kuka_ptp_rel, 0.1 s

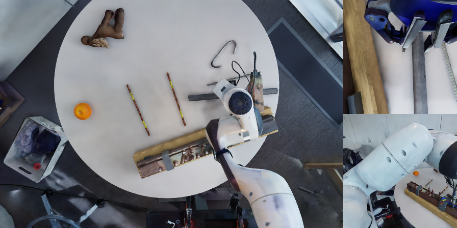R joints -8 56 10 -85 -26 139 -78, 696 -17 20, 1 -15 -99, 100 9 -1, 46. Camera 757 231 1100, -13 1 -99, 1 -100 -1

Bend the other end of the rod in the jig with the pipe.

PTP_REL {A1 -0.17, A2 0.01, A3 0.20, A4 0.01, A5 -0.32, A6 -0.06, A7 0.16}
GRIP(46.1)
